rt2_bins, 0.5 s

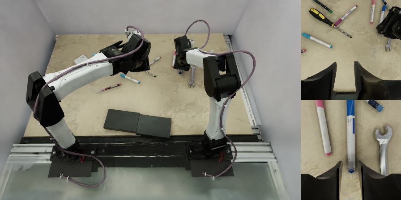R 467 -218 30, 57 -16 -81, -27 -96 0, 30. L 341 -7 202, 72 -19 -66, -4 -97 24, 35. Camera -186 -36 830, 49 -1 -87, -1 -100 0

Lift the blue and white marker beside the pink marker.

0 129 128 127 128 127 128 169 128 128 128 128 128 128 154
